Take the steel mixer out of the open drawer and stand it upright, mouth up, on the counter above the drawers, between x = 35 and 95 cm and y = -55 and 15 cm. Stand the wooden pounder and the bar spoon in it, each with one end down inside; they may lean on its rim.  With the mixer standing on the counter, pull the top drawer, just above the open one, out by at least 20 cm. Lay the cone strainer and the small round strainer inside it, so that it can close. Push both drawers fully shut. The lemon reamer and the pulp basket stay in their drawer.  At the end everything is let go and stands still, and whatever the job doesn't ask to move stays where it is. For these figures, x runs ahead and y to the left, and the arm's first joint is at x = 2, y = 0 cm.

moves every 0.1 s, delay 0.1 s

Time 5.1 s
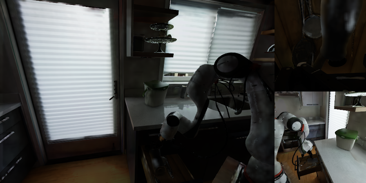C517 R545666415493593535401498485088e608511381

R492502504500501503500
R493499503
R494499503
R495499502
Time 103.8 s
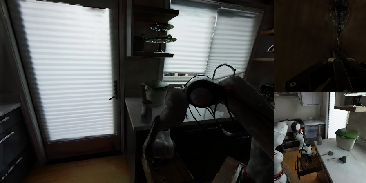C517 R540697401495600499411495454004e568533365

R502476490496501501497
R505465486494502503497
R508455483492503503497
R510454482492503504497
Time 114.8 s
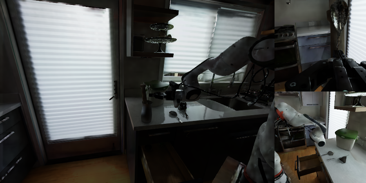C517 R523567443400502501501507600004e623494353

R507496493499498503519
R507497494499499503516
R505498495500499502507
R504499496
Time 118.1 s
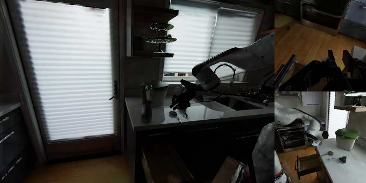C517 R558580412425552459446486583023e639491336

R514520466517481478500
R513523463517481478500
R513525462517481478500
R511528459517481479478
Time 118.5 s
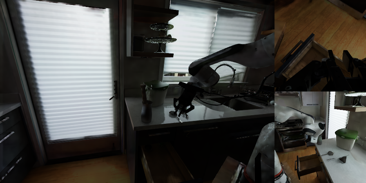C517 R563586401449573455424487564023e642491329

R510531458517481479478
R508537455517480480481
R507542453517479481492
R505548453516480482500
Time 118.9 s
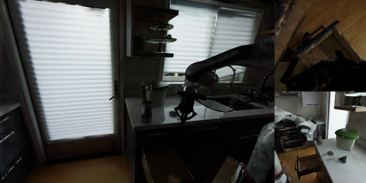C517 R567596387477588458409497542000e643492321

R503552453515480484500
R499555455513482487500
R497557457511484489500
R493559460509486492500
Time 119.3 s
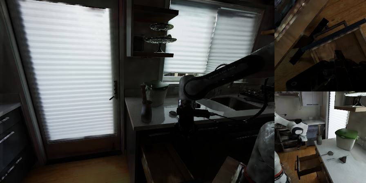C517 R569611372501595468402508521000e643493317

R491562463507487493500
R488564463505488494500
R486566463503488494500
R483567461502489494500
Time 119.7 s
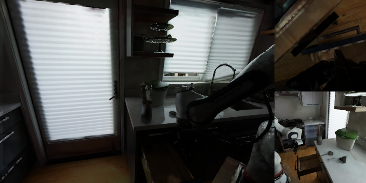C517 R568628360512597478401514505000e638492320

R482568459501489494500
R481569458501489494500
R481570457501489494500
R480572457501490494500
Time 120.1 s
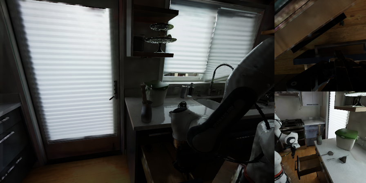C517 R566646350521597484402520492000e622492331

R478573457500491494500
R478571465498494496500
R480570474497497497500
R484565487497500497500
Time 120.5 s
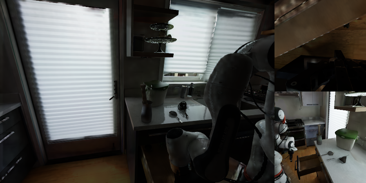C517 R564664339527596490405525479000e601498344

R486561497498502498500
R488550501499503499500
R489541503
R490528502
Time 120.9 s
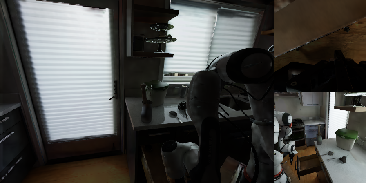C517 R562678338529595488406526477000e585508352

R491518501
R491511500
R492508501502502500500
R493507501502502500500
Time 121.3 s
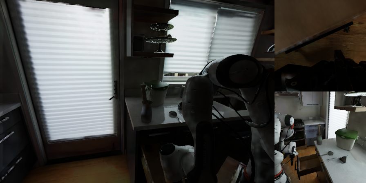C517 R562682338529595487406526477000e580512353

R494507501502502500500
R495507500
R497506500
R498504500
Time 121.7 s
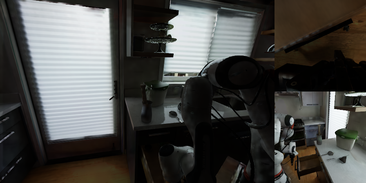C517 R560683338529595488406526479000e579513353

hold
hold
hold
R501498500
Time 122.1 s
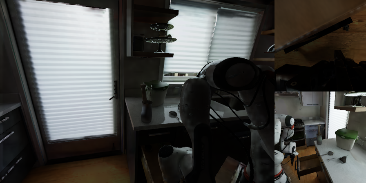C517 R560684338529595488406526479000e578514353

R501498500
R501498500
R501498500
R501498500
R501498500
R501498500
R501498500
R501498500
R501498500
R501498500
R501498500
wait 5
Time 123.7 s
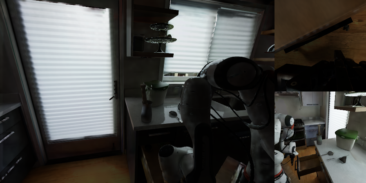C517 R560684338529595488406526479000e578514353

hold
R499500502
R498500505
R497500510501500500500
R496501515
R496501519502499500500
R495501522
R494502523502498500500
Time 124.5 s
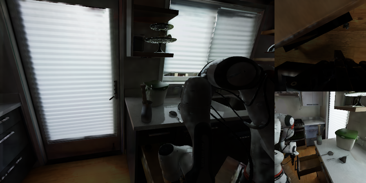C517 R560683341528595489405526480000e579514353

R493502524503498499500
R493502527504497499500
R492502531505497499500
R490502542507496499500
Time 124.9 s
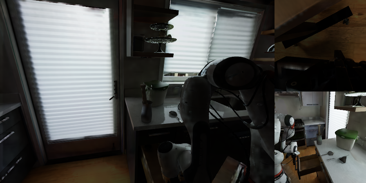C517 R559683346528596492405526480000e579513353

R488501551509496499500
R486501559511496499500
R484501565512496498500
R483502567513496498500
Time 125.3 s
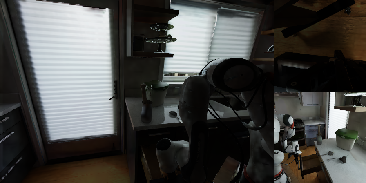C517 R556683357527596499406526479000e578514351

R483503568514496498500
R483505568514497497500
R483506568514497497500e482518499
R483506569514497497500e481520500
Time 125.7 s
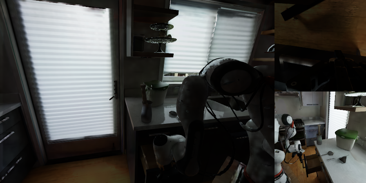C517 R553682373526596511407528478000e577515349

R483506570514497497500
R482506571515497497500
R482506572515497497500
R482506572515496498500
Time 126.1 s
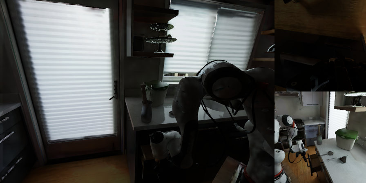C517 R550683389525594522407530478000e573518350

R482505572515496498500
R482505569515496498500
R482505566514497499500
R484505558513497499500
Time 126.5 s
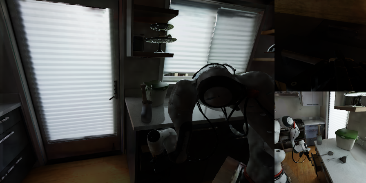C517 R547683405526591533408534479000e569523349

R485505552511497499500
R486505544510497499500
R487505538509497499500
R489505532507498500500
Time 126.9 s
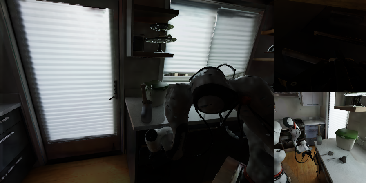C517 R544683416525588540409535480000e566527349

R489504528507498500500
R490504525506498500500
R491503524506498500500
R491503522505498499500
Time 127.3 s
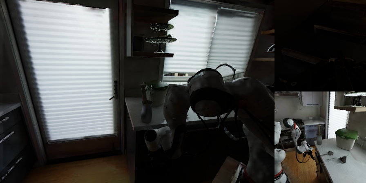C517 R543683420525587543409536480000e564529349

R491503522505498499500
R491502521505498499500
R492502521505498499500
R492502521505498500500
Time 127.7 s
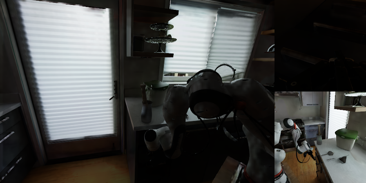C517 R543684422525586544409536480000e564530349

R492502521505498500500
R492502521505498500500
R492502521505498499500
R492502522505499499500
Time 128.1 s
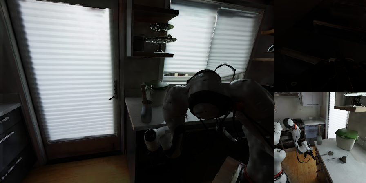C517 R543684423524586545409536480000e563531349

R492501522505499499500
R492501523505498499500
R492501523505498499500
R492501522505498499500
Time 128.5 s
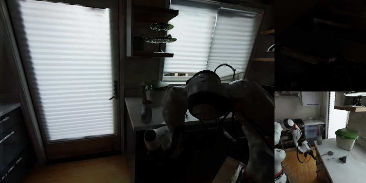C517 R542684425524586546409536480000e563532349

R492501520505499500500
R493501518505499500500
R493501517504499500500
R493501516504498499500
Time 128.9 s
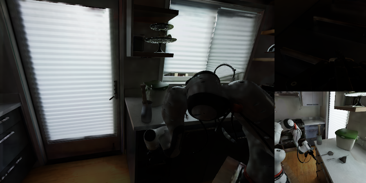C517 R542684426524585546409536480000e563532349

R493501516504498499500
R493501516504499499500
R494499515504499500500
R494498515503499500500
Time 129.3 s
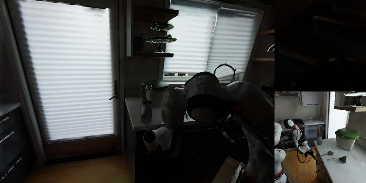C517 R542685426524585548409537480000e562533348

R495497514
R495496514
R495496514
R495496513
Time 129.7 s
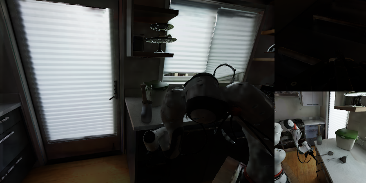C517 R542685426524584548410538480000e561534347

R497493506
R498491499
R502483487504495498540
R505475475505492495540
R509465470508486491536
R513458467510482487527
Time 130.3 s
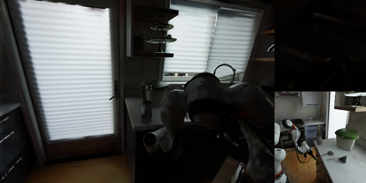C517 R541683424523582553412541476018e561534342

R518454468511479484517
R522455468511479482508
R524458471511478481500
R524459475511478480500
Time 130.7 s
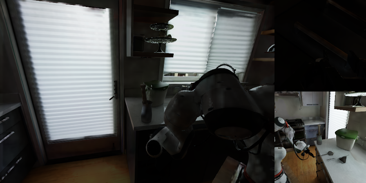C517 R540670419519571568426556462040e563530324

R523461479512477480500
R522462483512477480500
R520464487512477481500
R518465491512477481500
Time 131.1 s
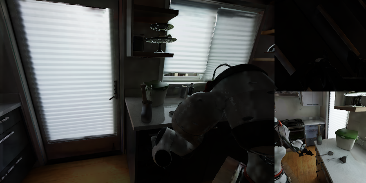C517 R541658416511558581450573454040e568526310

R517467495512477481500
R515468499513477481500
R514470502513477481500
R512471505513476481500
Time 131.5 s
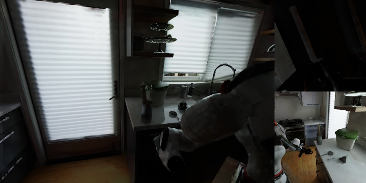C517 R542647416498546589476586455040e573525301

R511475505512479484500
R511479504511482486500
R511486501509487489500
R511491499507491492500e507495496
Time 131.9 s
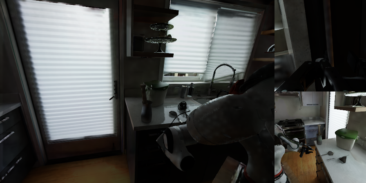C517 R542639419484538591500592462040e577524297

R511497498504495495500e505495499
R512500497502497497500
R512502496
R512503496
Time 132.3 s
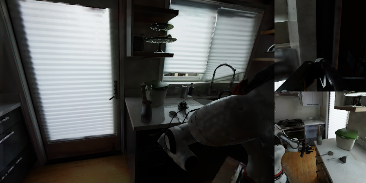C517 R541636419480535592507594466040e577524296

R512504495
R512504495
R510504494
R506504494
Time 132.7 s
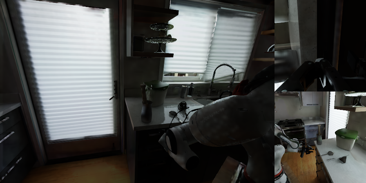C517 R543636420480534592508594467040e578524295

R502503495
R500503497
hold
hold
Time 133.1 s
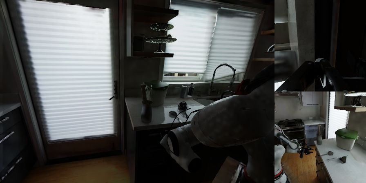C517 R544637418480534592508594467040e578523295

hold
R500500502
R501500502
R501500502
R500500502
R500500502
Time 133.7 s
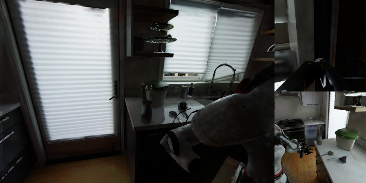C517 R544637418480534592507594466040e579522296

hold
hold
hold
hold
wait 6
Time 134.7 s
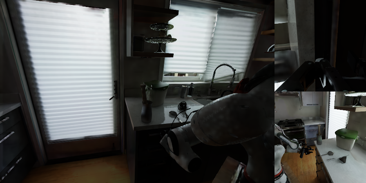C517 R544637418480534592507594466040e578522296

hold
Re501492510
Re503483521
Re506474533
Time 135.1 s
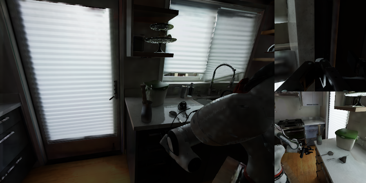C517 R544637418480534592508594467040e578522297

Re509468542
R502499499e512464548
R504499498e515465550
R504500497e516468550
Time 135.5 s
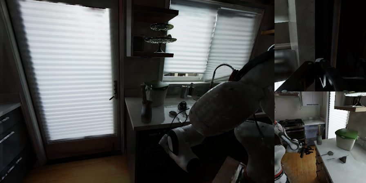C517 R543637419480533592508594467040e580516306

R503500496e516472549
R502501497e515477547
R501501498e514482545
R502501499e513486544
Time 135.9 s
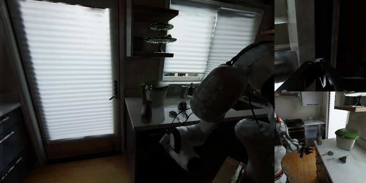C517 R544637418480535592507594466040e585507321

R502502500e512489544
R502502500
R502502500
R501502500
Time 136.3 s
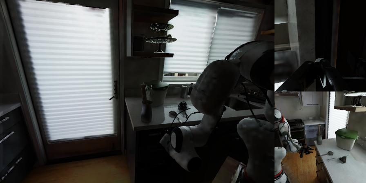C517 R544636419480535592507594466040e589503333

R500503498
R499504498
R500504500
R501503502
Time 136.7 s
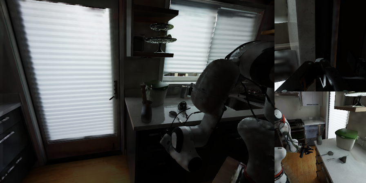C517 R544636418480535592507594466040e590502334

R501503503
R501502503
R500502502
R499502501
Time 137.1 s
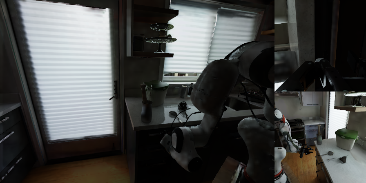C517 R545637418480535592508594466040e590502334

R498501501
R497500500
R497500500
R498500500
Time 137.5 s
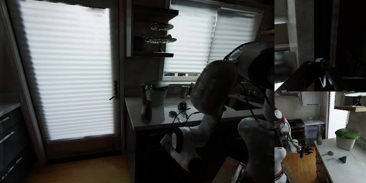C517 R545637418480535592508594466040e589503334

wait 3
R499502503
R498503506
R497505512
R496508518
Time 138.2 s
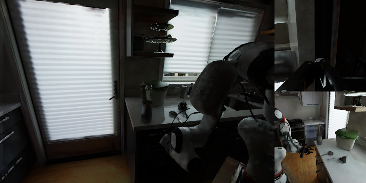C517 R544637419480534592508594467040e588503334

R496510523
R496512524
R496514524
R496514523
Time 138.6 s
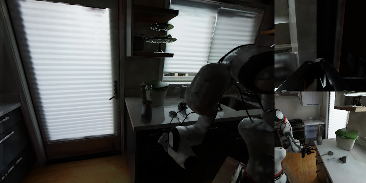C517 R543638425480532592507595469040e584506335

R496513519
R496511516
R497509512
R498508510
